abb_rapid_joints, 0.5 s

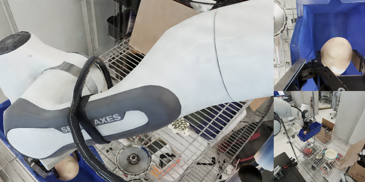R joints 29 64 1 -55 2 112 24, 655 378 99, -12 -1 -99, -6 100 0, 58. Camera 293 483 718, 50 -46 -73, -68 -74 0
MoveAbsJ [28.9,64.3,0.6,-54.7,2.0,112.1,24.3], vmax, fine, tool0;
g_MoveTo 57.9;

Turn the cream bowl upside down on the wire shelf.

MoveAbsJ [28.7,64.3,0.8,-54.4,2.3,111.8,24.0], vmax, fine, tool0;
g_MoveTo 57.8;
